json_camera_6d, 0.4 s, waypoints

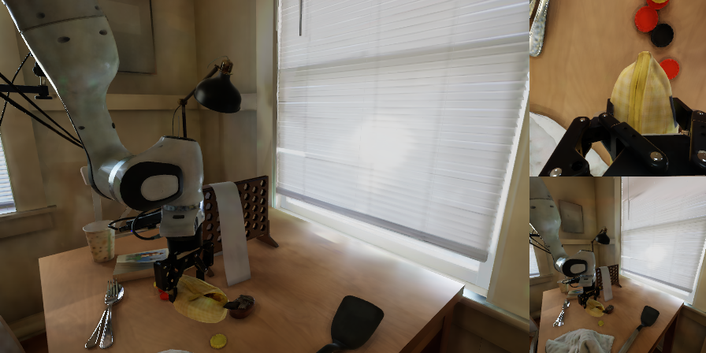R -174 259 658, -2 97 23, 61 -17 78, 72. Camera 470, 0 -97 -23
{"arm": {"position": [-0.174, 0.259, 0.658], "rotation": [-0.793, -0.157, 0.589, 0.609, -0.168, 0.775], "gripper": 0.072}}

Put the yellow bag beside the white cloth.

{"arm": {"position": [-0.247, 0.276, 0.633], "rotation": [-0.859, -0.120, 0.497, 0.512, -0.194, 0.837], "gripper": 0.033}}
